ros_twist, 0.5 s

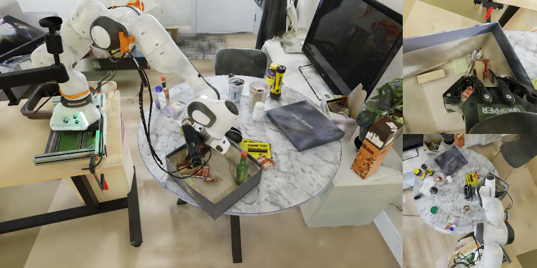R 427 -359 54, -47 11 -87, -3 99 14, 38. Camera 307 -1080 907, 17 71 -68, 97 -24 -1

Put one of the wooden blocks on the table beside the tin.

twist: {linear: {x: -0.001, y: 0.000, z: 0.000}, angular: {x: 0.00, y: 0.00, z: 0.00}}
gripper: {position: 0.037}
